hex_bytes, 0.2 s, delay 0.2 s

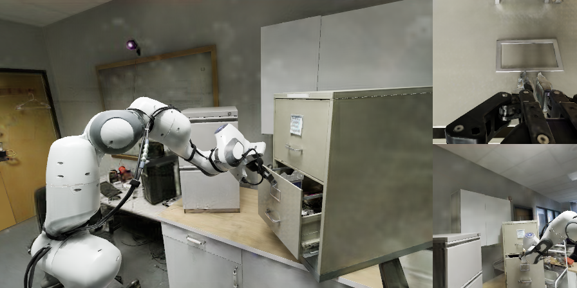R 228 389 861, 64 75 18, -24 -2 97, 14. Camera 784, -1 23 97, 100 5 0

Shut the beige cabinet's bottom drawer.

7367FE8CD8107AB80CD8A
